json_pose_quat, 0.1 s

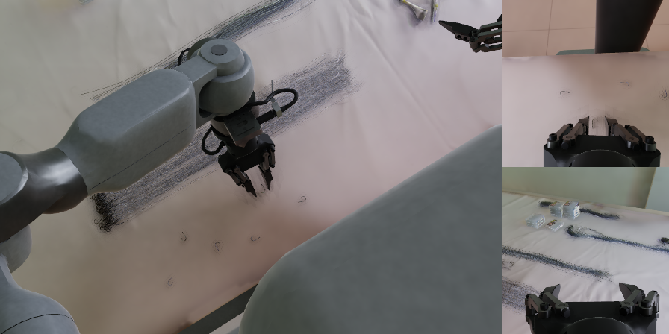R 299 -454 226, 76 29 -58, 37 -93 1, 89. L 235 -76 17, -50 3 -87, 5 100 0, 25. Camera 116 17 1091, 15 -9 -98, -52 -85 0
{"right": {"position": [0.299, -0.454, 0.226], "rotation": [0.080, -0.873, -0.168, -0.451], "gripper": 0.089}, "left": {"position": [0.235, -0.076, 0.017], "rotation": [0.258, -0.023, -0.966, -0.007], "gripper": 0.025}}

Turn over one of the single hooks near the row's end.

{"left": {"position": [0.233, -0.081, 0.029], "rotation": [0.283, 0.039, -0.958, 0.014], "gripper": 0.026}}
